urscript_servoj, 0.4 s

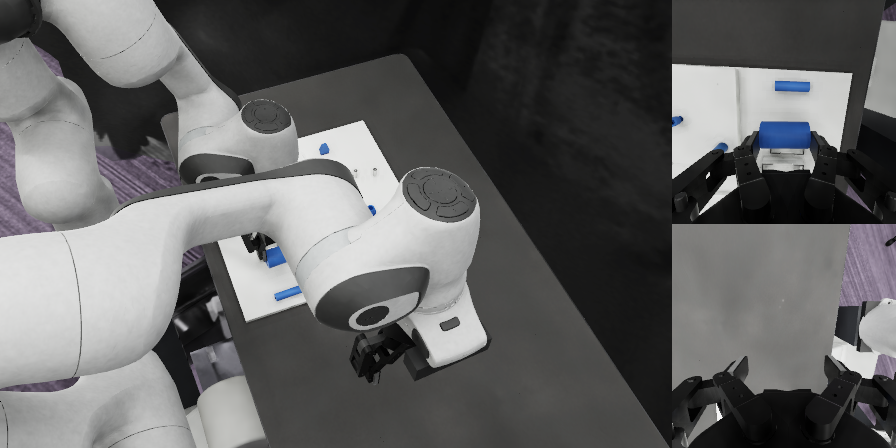R joints 0 -40 0 -154 -1 112 44, 326 -255 307, -3 -2 -100, -100 -2 3, 85. L joints -9 -9 -17 -171 -8 162 28, 290 127 78, 0 0 -100, -100 0 0, 54. Camera 86 -585 1140, 24 54 -80, 91 -41 0
servoj([-0.0005, -0.6921, -0.0061, -2.6807, -0.0187, 1.9562, 0.7713]) # right
rq_move(0) # right
servoj([-0.1594, -0.1650, -0.2904, -2.9859, -0.1467, 2.8231, 0.4867]) # left
rq_move(92) # left

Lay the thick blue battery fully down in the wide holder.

servoj([-0.0542, -0.2887, -0.1414, -3.0540, -0.1000, 2.7679, 0.7299]) # left
rq_move(211) # left
